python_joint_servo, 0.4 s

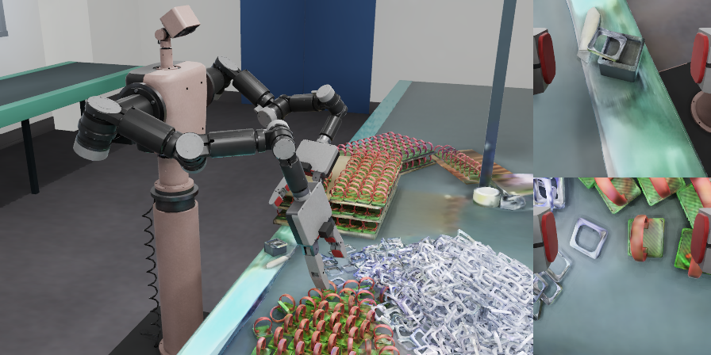R joints -24 96 -131 34 43 -72 -143, 623 -237 84, 26 28 -92, -19 -92 -34, 106. L joints -144 -97 117 -50 -66 91 76, 405 41 128, -21 -72 -66, -95 32 -4, 106. Camera 949 -1678 898, -32 88 -34, 94 34 0
right.servo_j([-0.422, 1.671, -2.290, 0.585, 0.758, -1.260, -2.488])
right.gripper.move(0.106)
left.servo_j([-2.511, -1.700, 2.040, -0.865, -1.152, 1.585, 1.335])
left.gripper.move(0.106)

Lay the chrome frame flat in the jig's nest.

right.servo_j([-0.408, 1.684, -2.289, 0.548, 0.760, -1.244, -2.497])
left.servo_j([-2.511, -1.692, 2.027, -0.860, -1.161, 1.586, 1.338])
